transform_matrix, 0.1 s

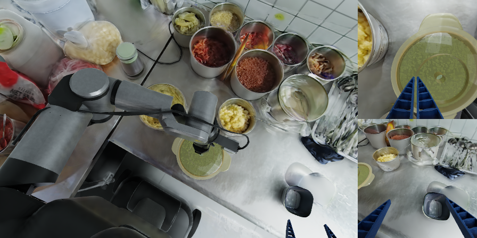R 248 -413 216, 76 30 -57, 38 -92 2, 101. L 345 -45 97, 2 -24 -97, -99 -12 1, 4. Camera 223 4 839, 20 11 -97, 49 -87 0
right matrix: 0.524 0.380 0.763 0.248 0.230 -0.925 0.302 -0.413 0.820 0.017 -0.572 0.216; gripper: 0.101
left matrix: 0.122 -0.992 0.016 0.345 -0.963 -0.122 -0.240 -0.045 0.240 0.014 -0.971 0.097; gripper: 0.004

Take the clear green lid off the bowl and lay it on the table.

left matrix: 0.127 -0.992 0.004 0.329 -0.966 -0.125 -0.224 -0.059 0.223 0.025 -0.975 0.034; gripper: 0.000
